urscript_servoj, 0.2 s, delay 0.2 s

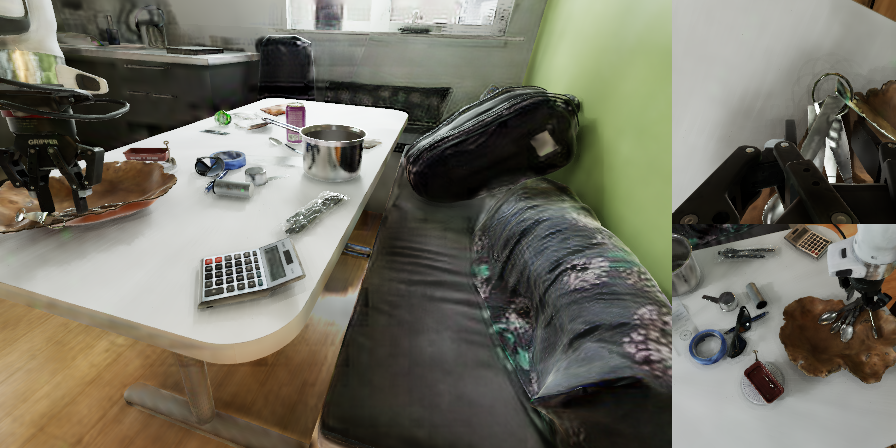R joints -10 10 29 -152 -21 150 -10, 344 122 63, -14 -16 -98, -74 67 -1, 46. Camera 266 -499 319, 67 54 -50, 65 -76 4
servoj([-0.1719, 0.1738, 0.5068, -2.6610, -0.3748, 2.6263, -0.1682])
rq_move(121)

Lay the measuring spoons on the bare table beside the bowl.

servoj([-0.1602, 0.2048, 0.4927, -2.6454, -0.3923, 2.6278, -0.1367])
